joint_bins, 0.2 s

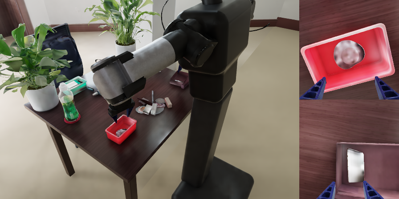R joints -6 -76 29 -123 -60 55 -58, 273 -290 102, 26 21 -94, 19 -97 -17, 38. L joints -28 82 -52 -128 54 62 43, 261 291 111, 17 -4 -98, -25 -97 0, 66. Camera -315 841 843, 47 -63 -62, -81 -59 0

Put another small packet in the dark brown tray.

125 132 130 127 132 133 137 90 128 128 128 128 128 128 128 164
